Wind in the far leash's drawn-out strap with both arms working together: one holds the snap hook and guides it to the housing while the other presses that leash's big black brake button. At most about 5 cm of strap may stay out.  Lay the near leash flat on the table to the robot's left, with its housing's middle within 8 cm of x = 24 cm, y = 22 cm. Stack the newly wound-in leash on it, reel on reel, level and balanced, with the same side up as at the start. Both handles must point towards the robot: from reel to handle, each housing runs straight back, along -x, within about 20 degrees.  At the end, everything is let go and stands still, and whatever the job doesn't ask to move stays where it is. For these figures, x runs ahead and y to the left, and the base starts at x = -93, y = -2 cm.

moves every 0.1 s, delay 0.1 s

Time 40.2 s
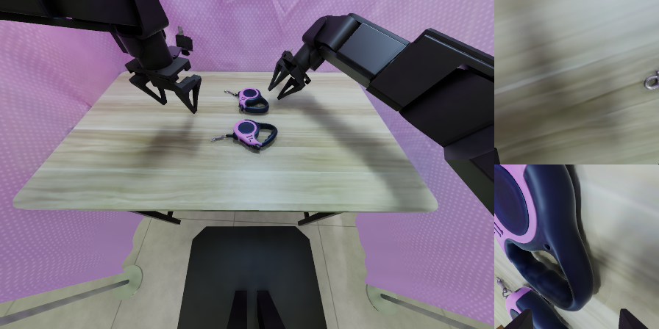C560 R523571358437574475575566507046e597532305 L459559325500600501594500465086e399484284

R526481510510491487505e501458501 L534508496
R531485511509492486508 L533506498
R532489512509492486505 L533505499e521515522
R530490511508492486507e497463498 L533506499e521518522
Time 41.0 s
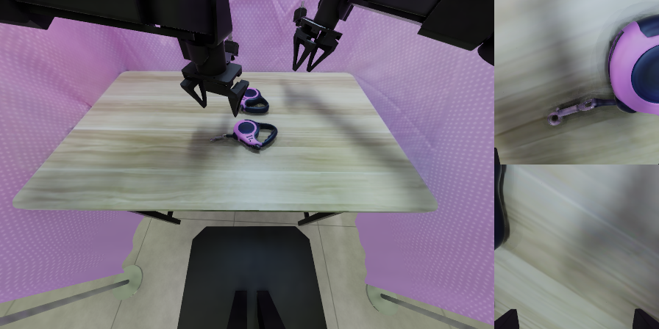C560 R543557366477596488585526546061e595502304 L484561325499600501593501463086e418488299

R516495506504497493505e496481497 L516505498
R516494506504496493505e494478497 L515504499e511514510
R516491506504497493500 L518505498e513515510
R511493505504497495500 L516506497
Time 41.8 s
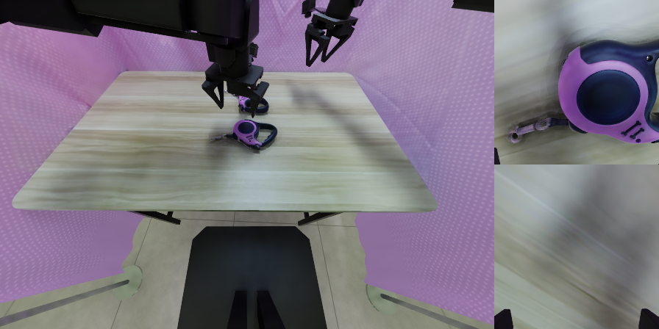C560 R554553369494600497582507557067e593491302 L495562325499600501593501463086e428491305

R503496504503497496500 L510504497
R502500502501497496500 L509504498
Re492493501 L506504498
R497499502e493493500 L503504498
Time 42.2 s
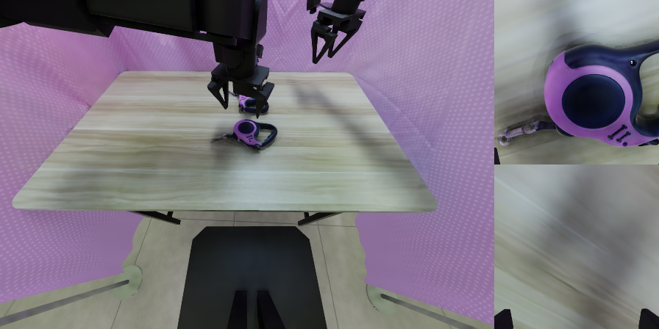C560 R558551370499600500581501558067e593488301 L498562325499600501593501463086e431491306

R496498501 L502504498
R496500501 L502504498
R496500501 L501502499
R496500500
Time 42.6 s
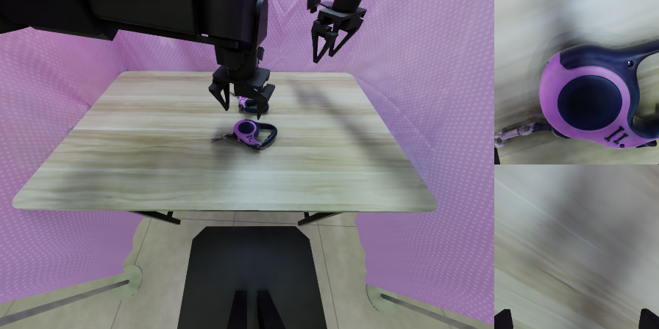C560 R558551371500600500581500558067e591486301 L498563325500600500593500463086e431492306

R497501500
hold
hold
L501507499500500501500
L502514498500499501500
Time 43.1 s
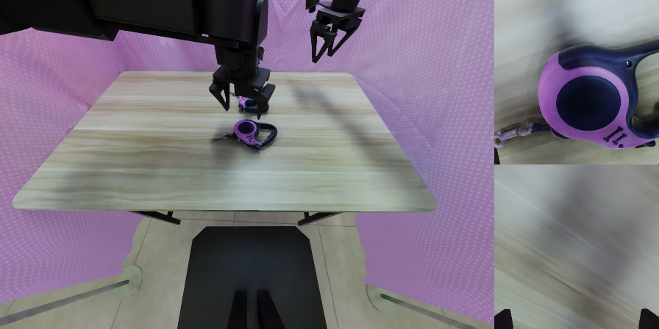C560 R557551371500600500581500559067e591486301 L498563325500600500593500463086e431493306

L504523496
L503526496499499501500
L501517497
L499515499e502515504
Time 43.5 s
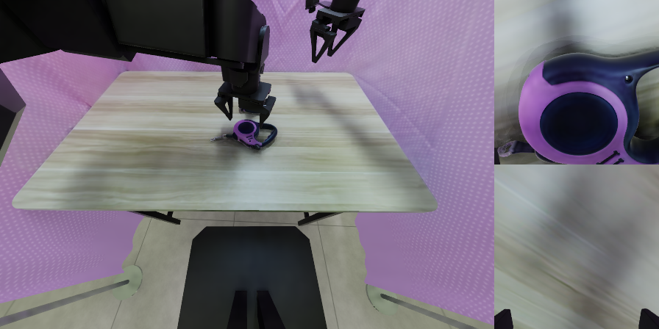C560 R557551371500600500581500559067e591486301 L500571323500600499594499465086e433499308

L499515502e501516503
L499515497
L499510500
L499508502
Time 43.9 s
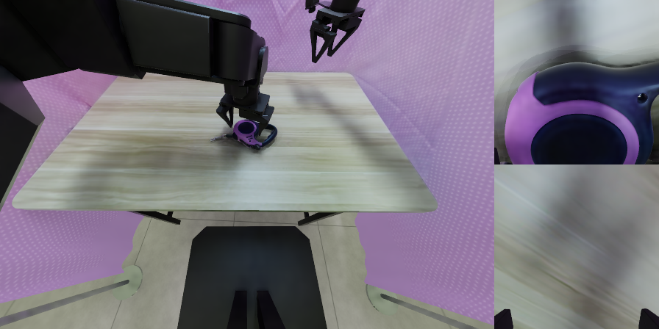C560 R557551371500600500581500559067e591486301 L500576323499600499594500465086e433504310

L499510501
L499510500
L499507501
L498508500
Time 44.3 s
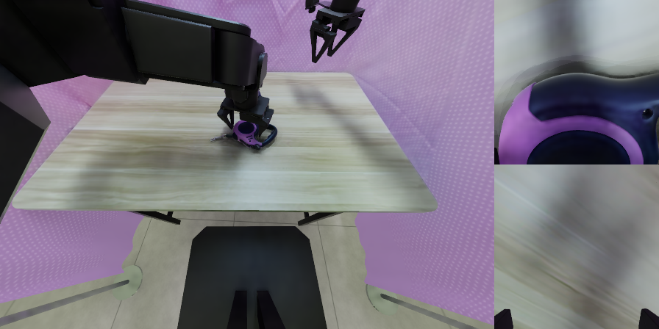C560 R557551371500600500581500559067e591486301 L500579323500600499594500465086e433506310

L498509501
L498510500
L498507500
L499503500
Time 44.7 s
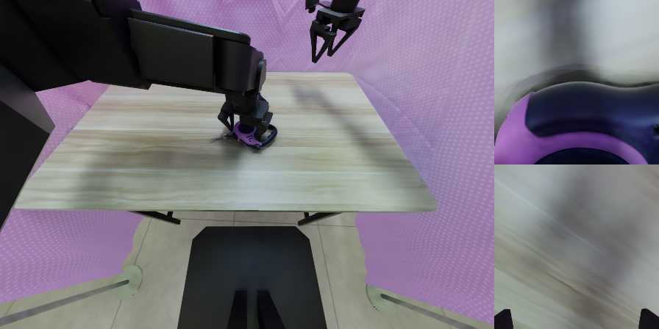C560 R557551371500600500581500559067e591486301 L500581323500600499594500466086e433508310

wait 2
L499501501
L498501501
hold
L499501501500500501460
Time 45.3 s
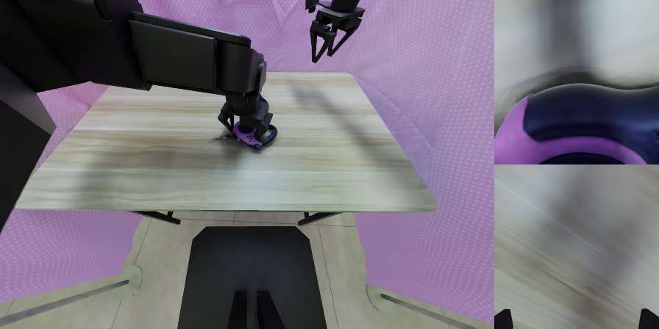C560 R557551371500600500581500559067e591486301 L500582323500600499594500465086e433508310

L499500500500500501460
L500500501501500500460
L500500500500500500460
L500500500500500500460
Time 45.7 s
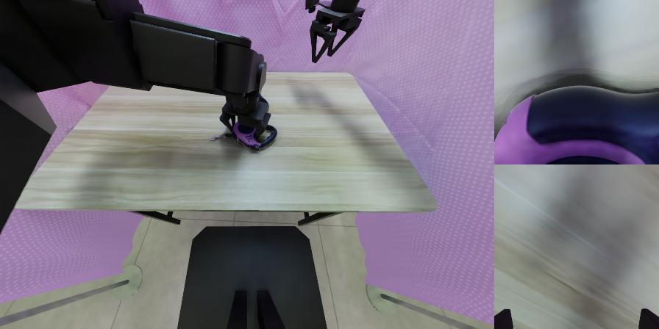C560 R557551371500600500581500559067e591486301 L500582323499600499594500466076e433508310

L500489500500502500490
L500479500500504500490
L499464503501506500490
L497453505502507499490
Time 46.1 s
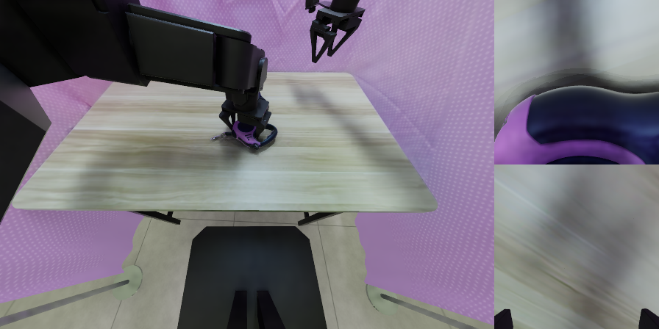C560 R557551371500600500581500559067e591486301 L500578323498600498592501462076e433505310

L485461509502510499490
L474474512502513499490
L461488516501511500490
L460493517500511500490e468484481
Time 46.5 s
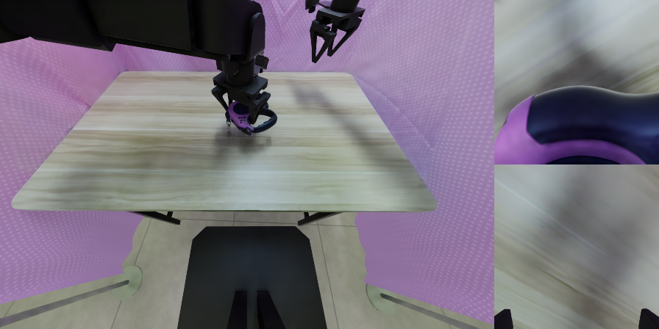C560 R557551371500600500581500559067e591486301 L496566326499600499583500444076e428494305

L467495516501508500490e477484484
L466492520502506500490
L466494518501510499490
L466495518501506499490
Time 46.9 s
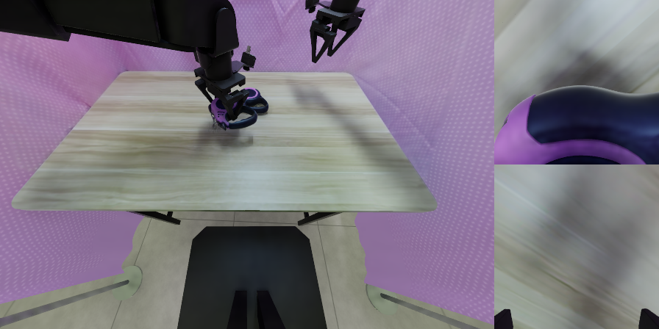C560 R557551371500600500581500559067e591486301 L484566330499600499570500428076e419490300

L465494519501506499490e481491485
L465493519501511499490e483490486
L465491520502506500490
L465493521502505499490
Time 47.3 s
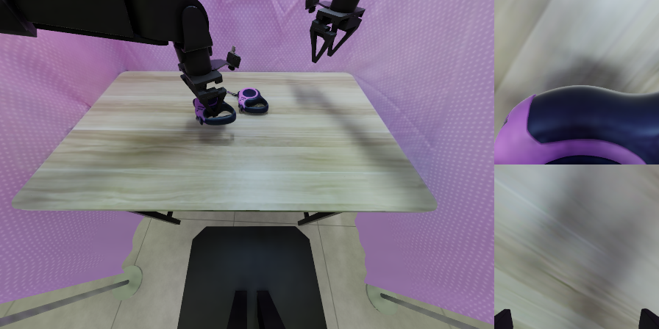C560 R557551371500600500581500559067e591486301 L472566335499600498556499417076e412489296

L464494519501510500490
L467495518501507499490
L465496519501506499490
L463497518500509499490
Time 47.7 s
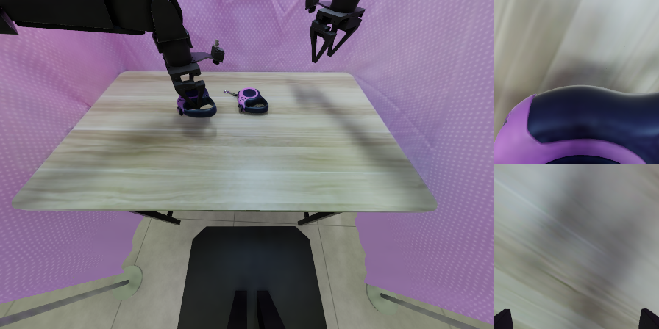C560 R557551371500600500581500559067e591486301 L461565341499600500541500409076e407489293

L466499517500506499490
L464501517501506499490
L463500516500510499490
L466499516500506499490
